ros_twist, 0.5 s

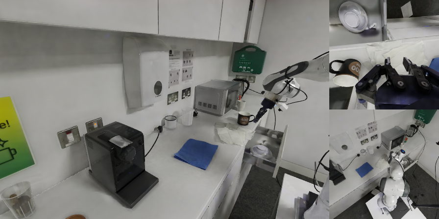R 394 -364 127, 31 16 -94, 0 99 16, 40. Camera 226 789 590, 61 -71 -36, -76 -65 0

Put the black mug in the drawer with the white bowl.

twist: {linear: {x: 0.079, y: -0.088, z: 0.033}, angular: {x: -0.11, y: 0.17, z: 0.02}}
gripper: {position: 0.039}
